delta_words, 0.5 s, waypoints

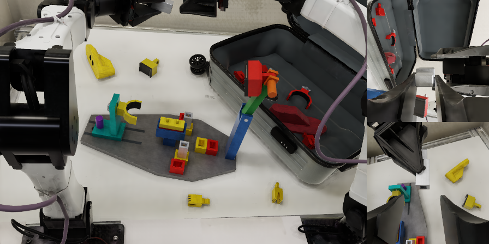R 55 368 650, -97 21 11, 14 12 98, 50. L -11 383 653, 73 17 66, 15 -98 9, 22. Camera 710, 10 76 64, 99 -13 0

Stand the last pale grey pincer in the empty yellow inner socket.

R left 21 down 11 away 3 tipaway 0 open 1 L close 22
